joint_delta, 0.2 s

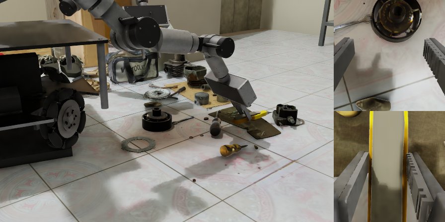R joints 135 -89 -106 -36 10 45 3, 613 -242 56, 57 6 -82, 11 -99 0, 26. L joints -121 -94 143 -90 -41 87 34, 394 21 228, -5 -49 -87, -100 9 0, 49. Camera -79 -1089 484, 40 84 -36, 90 -43 0

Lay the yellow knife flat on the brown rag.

R503498499515502489498474 L500500500500500500500501
